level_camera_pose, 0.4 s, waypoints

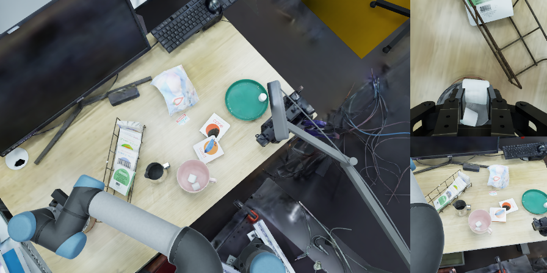R -442 1212 8, 14 98 15, 78 -2 -62, 22. Camera 1372, 1 98 22, 100 -1 0
R390803252514598515578498438022

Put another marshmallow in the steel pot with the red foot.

R383809247515598514578497438022
